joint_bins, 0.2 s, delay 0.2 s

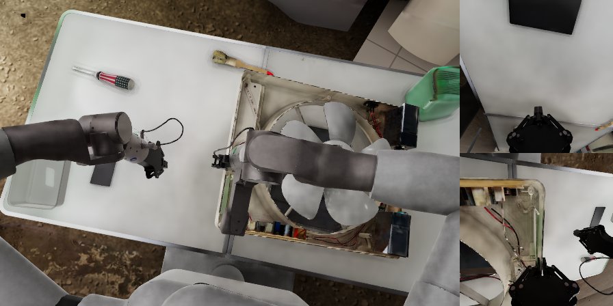R joints 88 20 -105 -108 -12 -4 61, 307 57 153, 7 26 -96, -3 97 26, 3. L joints -98 63 131 -114 132 -36 29, 294 214 70, 0 -26 -96, 98 20 -5, 0. Camera 159 20 1019, 20 4 -98, 19 -98 0

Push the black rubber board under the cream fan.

127 114 118 139 129 133 126 0 128 128 128 128 128 128 128 0
